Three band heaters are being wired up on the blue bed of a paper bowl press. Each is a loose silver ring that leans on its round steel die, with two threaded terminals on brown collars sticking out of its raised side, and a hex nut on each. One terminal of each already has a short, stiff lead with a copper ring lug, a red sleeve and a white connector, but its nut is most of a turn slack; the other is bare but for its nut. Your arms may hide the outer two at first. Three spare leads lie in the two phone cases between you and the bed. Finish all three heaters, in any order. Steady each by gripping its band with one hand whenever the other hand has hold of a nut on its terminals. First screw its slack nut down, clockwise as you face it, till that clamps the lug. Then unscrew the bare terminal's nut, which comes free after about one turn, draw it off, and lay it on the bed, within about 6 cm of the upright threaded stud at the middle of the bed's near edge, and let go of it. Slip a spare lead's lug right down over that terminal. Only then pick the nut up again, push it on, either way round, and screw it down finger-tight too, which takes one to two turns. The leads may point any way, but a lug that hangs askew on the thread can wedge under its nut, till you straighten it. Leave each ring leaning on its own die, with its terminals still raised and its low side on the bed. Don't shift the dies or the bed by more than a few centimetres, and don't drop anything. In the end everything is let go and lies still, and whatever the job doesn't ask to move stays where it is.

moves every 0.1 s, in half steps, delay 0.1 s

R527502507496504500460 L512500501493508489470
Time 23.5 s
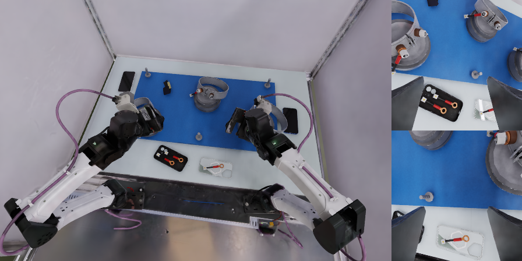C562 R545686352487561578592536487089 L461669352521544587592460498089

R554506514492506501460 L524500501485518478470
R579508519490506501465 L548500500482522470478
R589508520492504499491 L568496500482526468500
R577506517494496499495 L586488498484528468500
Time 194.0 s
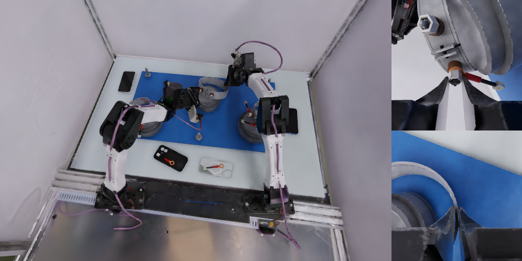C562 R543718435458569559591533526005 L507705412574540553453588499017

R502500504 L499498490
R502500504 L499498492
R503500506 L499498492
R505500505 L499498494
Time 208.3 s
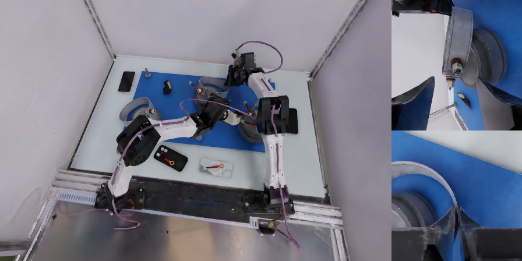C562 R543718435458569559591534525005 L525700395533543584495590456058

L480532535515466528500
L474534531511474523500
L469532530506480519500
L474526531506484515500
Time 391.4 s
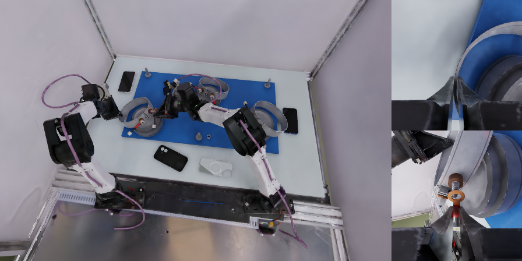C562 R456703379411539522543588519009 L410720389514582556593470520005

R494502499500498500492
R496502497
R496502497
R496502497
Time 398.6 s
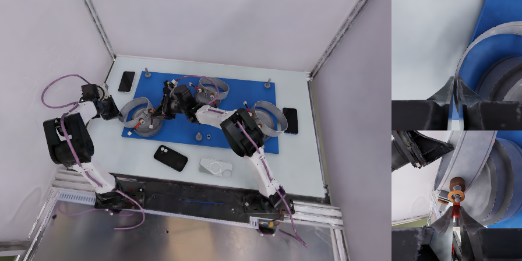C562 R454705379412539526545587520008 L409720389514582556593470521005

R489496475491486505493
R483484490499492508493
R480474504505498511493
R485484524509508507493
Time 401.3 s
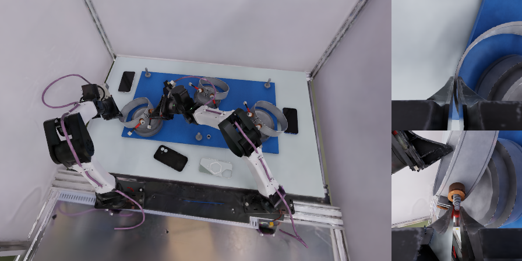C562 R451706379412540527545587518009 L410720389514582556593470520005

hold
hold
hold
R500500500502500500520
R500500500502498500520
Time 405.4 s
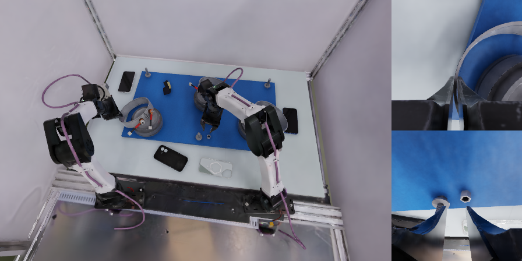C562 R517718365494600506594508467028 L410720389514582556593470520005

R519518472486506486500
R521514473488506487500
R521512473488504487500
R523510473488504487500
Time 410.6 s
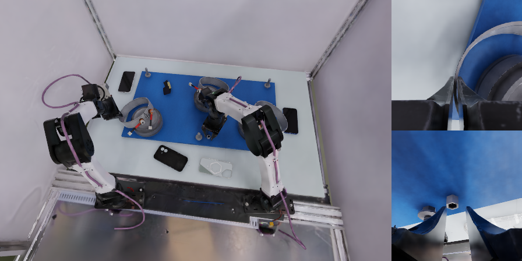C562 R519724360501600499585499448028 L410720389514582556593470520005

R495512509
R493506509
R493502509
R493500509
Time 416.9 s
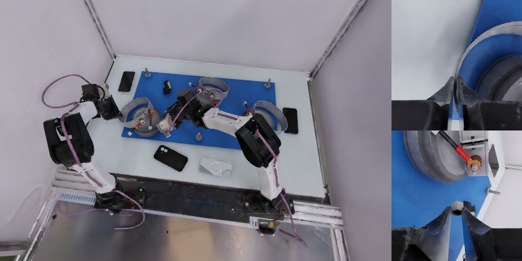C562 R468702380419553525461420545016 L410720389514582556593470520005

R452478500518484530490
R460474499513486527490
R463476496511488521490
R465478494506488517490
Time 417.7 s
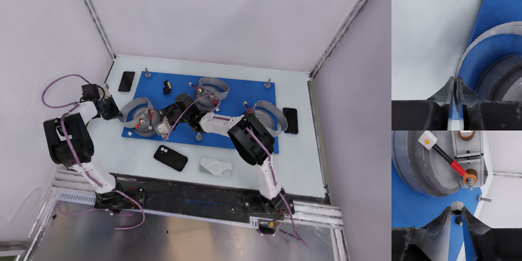C562 R463705381415547525465416541016 L410720389514582556593470520005

R476464501508492515490
R476462503508492515490
R476462503508492515490
R478466501506492513490
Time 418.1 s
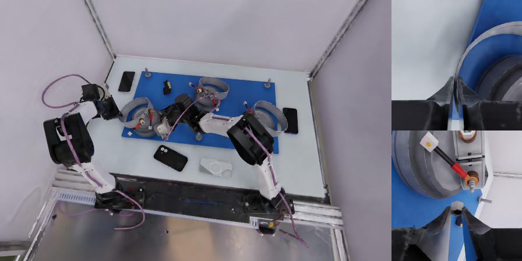C562 R462703381414545524467414539016 L410720389514582556593470520005

R484474500503494510490
R490484499503496506490
R496494498
hold
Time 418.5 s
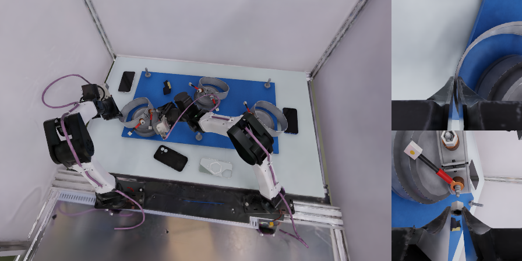C562 R460700381411541523469412537016 L410720389514582556593470520005

R502504500
R502504500
R502504500
R502504500
R502504500
R502504500
R502504500
R502504500
R502504502
R498504500
R492504501500500500490
R490506501
R488508501
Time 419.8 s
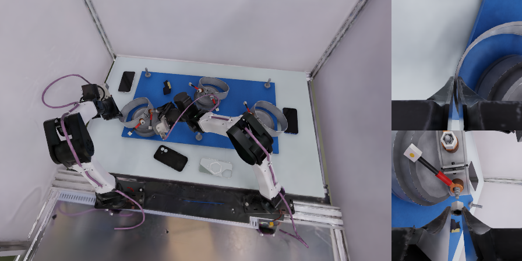C562 R459700380411541522469412537016 L410720389514582556593470520005

R490504503
R493500505500500500490
R495496507
R497496506
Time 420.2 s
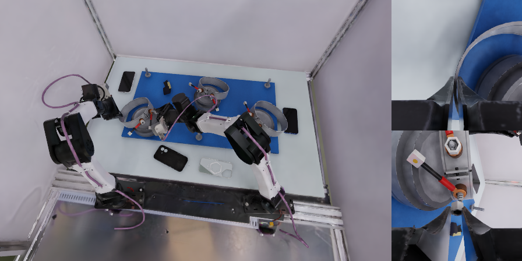C562 R457701380411541521469412537016 L410720389514582556593470520005

R497500504
R497504504500500500490
R498504502
hold
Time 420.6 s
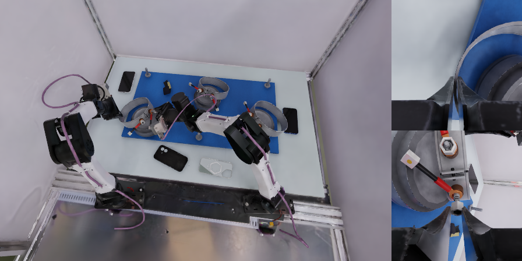C562 R457701381411541522469412536016 L410720389514582556593470520005

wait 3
R500502502
R498506502500502498490
R495508493496496498490
R490510485494492499490
R486496486497490504490
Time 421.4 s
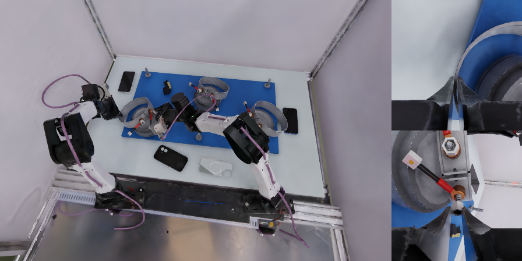C562 R456702381411541521468413537016 L410720389514582556593470520005

R480482486501488510490
R486478502507498509490
R492476517511506509490
R501490524510514503490
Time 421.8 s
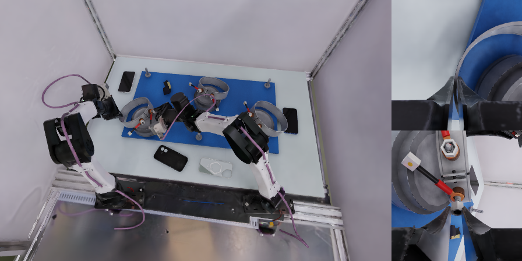C562 R456702381411540521469412536016 L410720389514582556593470520005

R512504529507520495490
R510516513499514492490
R508528497491506491490
R498520484489494495490
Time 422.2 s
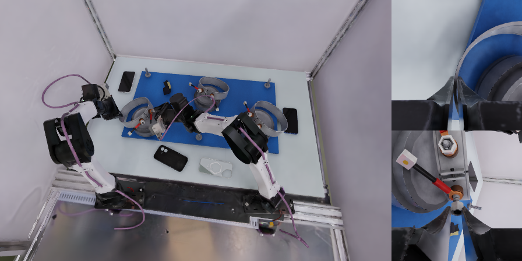C562 R456702382412541525469412536016 L410720389514582556593470520005

R487510473488484501490
R481496478495484509490
R476482487502486514490
R482480502505496511490
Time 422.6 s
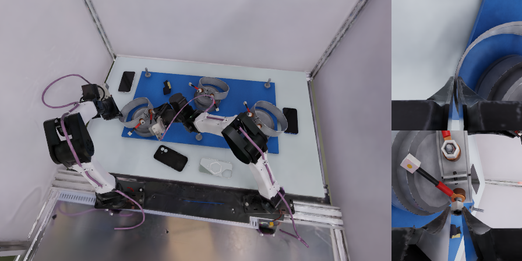C562 R455702381412541522468413537016 L410720389514582556593470520005

R485478512509502511490
R488476518511506509490
R492484515509506505490
R496492515506506501490
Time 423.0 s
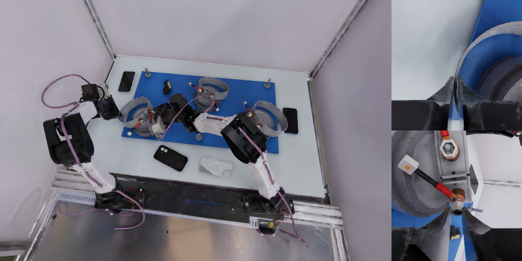C562 R454702382411540523470412536016 L409720389514581556593470520005

R499498512502506500490
R501502510502508498490
R498502504500504498490
R498500498498500500490
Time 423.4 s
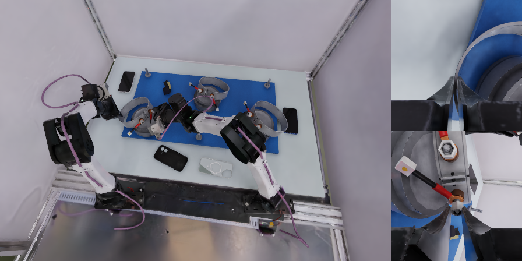C562 R454703382412540524470412536016 L409720389514581556593470520005

R498500498
hold
hold
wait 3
R496500498
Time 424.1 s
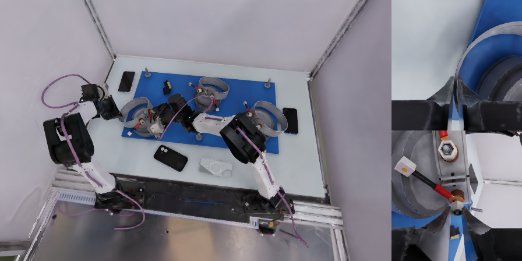C562 R454703382412540524470412536016 L409720389514581556593470520005

R494502499
R498502502484504504490
R502500504471512508490
R502498504451520512490
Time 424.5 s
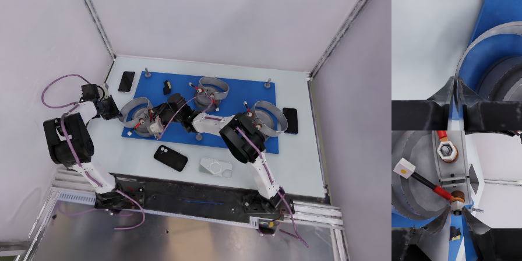C562 R453703382412540524472413541016 L409720389514581556593470520005

R500498504438526518490
R500498502428530521490
R498498500422532521490
R498498498420532524490
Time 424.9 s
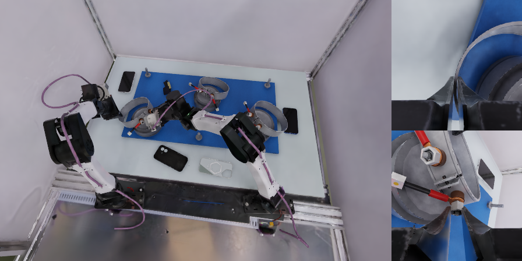C562 R453703383412541524485428568016 L409720389514581556593470520005

R498498498420532524490
R498496498420534526490
R498496498418534524490
R498496498418534524490
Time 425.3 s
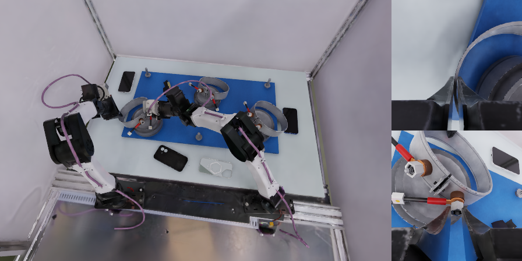C562 R453703383412541524508463592016 L409720389514581556593470520005

R498496498418532524490
R498496498419532526490
R498496498419534526490
R498496500418534524490
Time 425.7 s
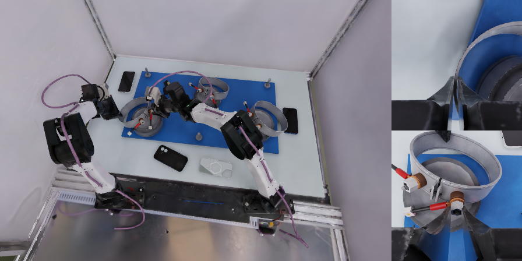C562 R453703383412541524525496597016 L409720389514581556593470520005

R498496500418534524490
R498496500418534524490
R498496498420534524490
R498494500420534524490
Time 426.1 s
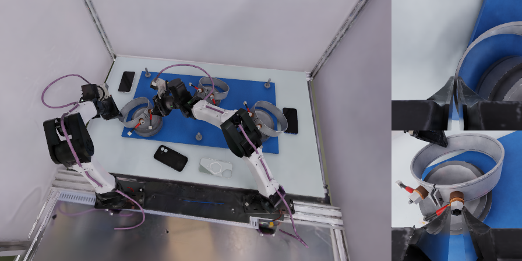C562 R453703384412541524539535585016 L409720389514581556593470520005

R498494500420534524490
R498494500420532524490
R498494500420532524490
R498494500420534526490
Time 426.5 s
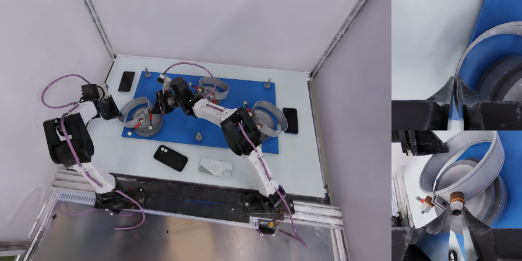C562 R453703384412541524547567558016 L409720389514581556593470520005

R498494500420534524490
R498494500420534526490
R498494502422534525490
R500494502423534527490
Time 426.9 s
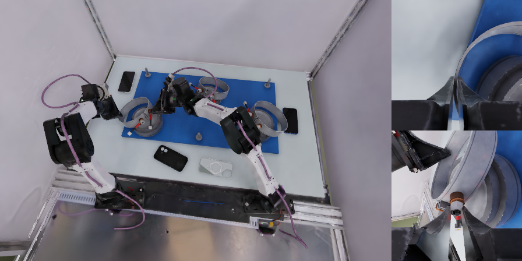C562 R453703384413543523546588513016 L409720389514581556593470520005

R500494502425534527490
R500494502425534527490
R500494502425534527490
R502496502433532526490
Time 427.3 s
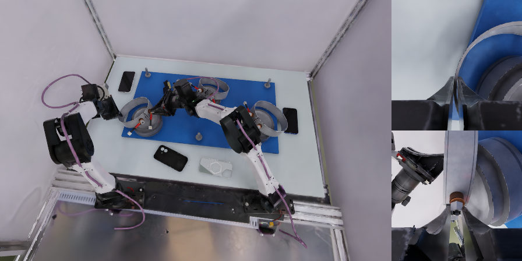C562 R454704384413543523538589476016 L409720389514581556593470520005

R504498503440528523490
R504496503460520517490
R504496503477512511490
R504496503493506507490
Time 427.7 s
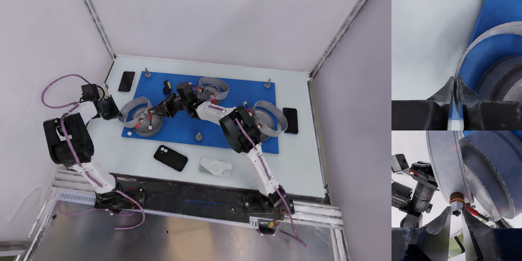C562 R454704384412542522527582449016 L410720389514582556593470521005

R504496503501504506490
R504496503503502506490
R504496503505502505490
R504496503504502503490
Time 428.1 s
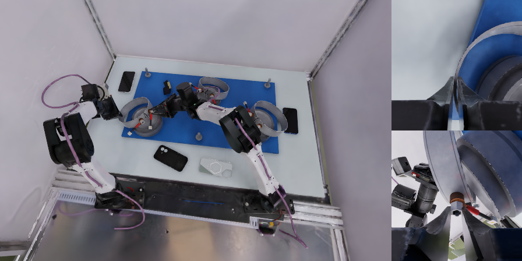C562 R454704384412541522525582448016 L410720389514582556593470521005

R502496504
R502496504
R502496504
R502496502
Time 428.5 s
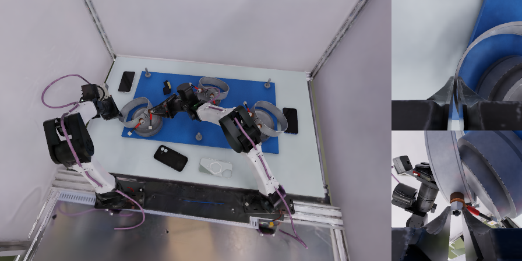C562 R454704384411540522524582449016 L410720389514582556593470521005

R502496502
R502496502
R502496502502500500540
R502496502502500498540
R502496502502500498538
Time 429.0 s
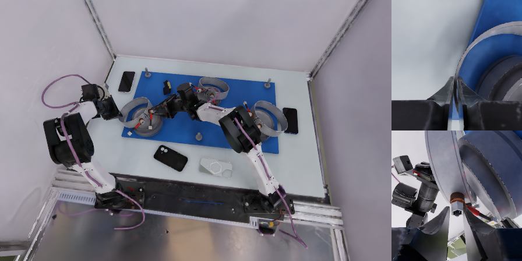C562 R454704384411540523524583449054 L410720389514582556593470520005

R502498502502500498506
R502498502
R502498502
R502498502
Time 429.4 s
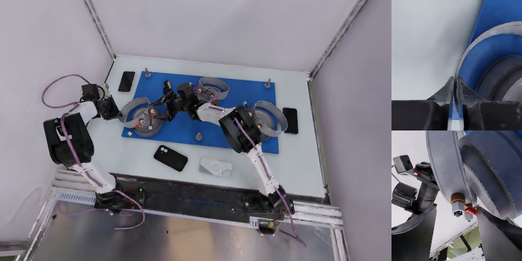C562 R454704384411540523524583450057 L410720389514582556593470520005

R502498502
R504496502
R504494502
R510490501508498499500
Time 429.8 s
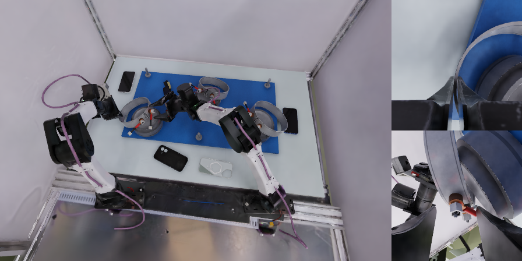C562 R454705384411541522525583449057 L410720389514582556593470520005

R518486500514494498500
R524482497528488495500
R527478493539484491500
R519478490573468483500
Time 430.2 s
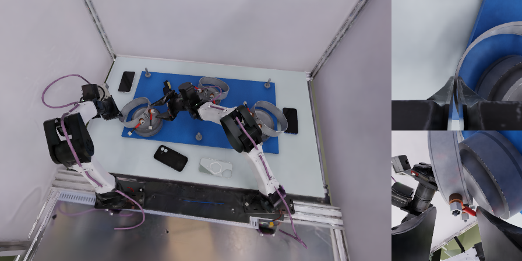C562 R457703385412541524530587462057 L410720389514582556593470520005

R510484487602452474500
R502490486627442467500
R497488490639436463500
R493478493649432464500
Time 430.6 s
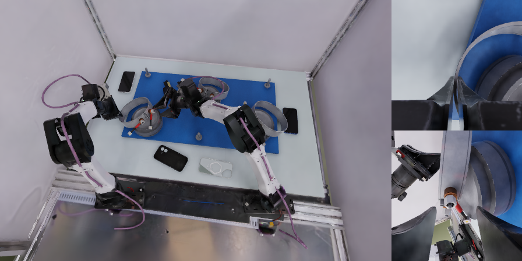C562 R460705385413542524545589510057 L410720389514582556593470520005

R489472495653430464500
R487468493655430463500
R483468494655430463500
R485470496657430463500
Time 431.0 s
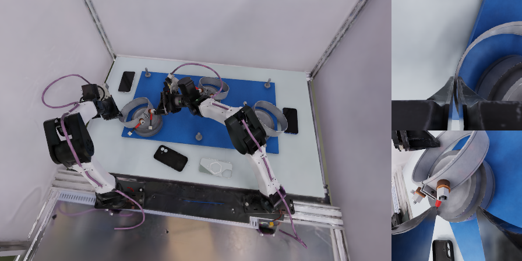C562 R460704385412542524544549575057 L410720389514582556593470520005

R490478497655432463500
R494488497654432461500
R494494497653434462500
R490492499655432463500
